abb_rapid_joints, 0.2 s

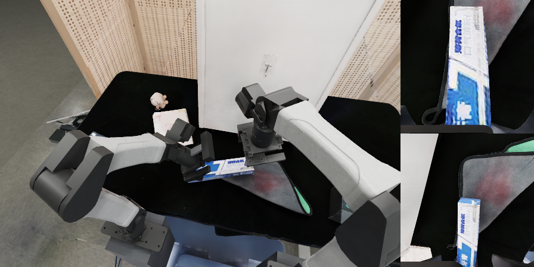R joints 41 95 90 -74 13 105, 264 -21 182, 29 -6 -96, -88 -41 -24, 73. L joints -18 78 33 -15 29 45, 242 115 31, 27 -59 -76, -93 -35 -5, 53. Camera -114 -3 725, 59 18 -78, 28 -96 -1
T_ROB_R: MoveAbsJ [40.6,94.7,89.6,-74.1,13.3,105.5], vmax, fine, tool0;
T_ROB_R: g_MoveTo 72.6;
T_ROB_L: MoveAbsJ [-17.7,77.8,33.2,-15.4,28.9,44.7], vmax, fine, tool0;
T_ROB_L: g_MoveTo 52.6;

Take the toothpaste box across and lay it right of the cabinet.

T_ROB_R: g_MoveTo 73.5;
T_ROB_L: MoveAbsJ [-17.6,74.6,35.9,-20.2,28.9,44.7], vmax, fine, tool0;
T_ROB_L: g_MoveTo 22.1;
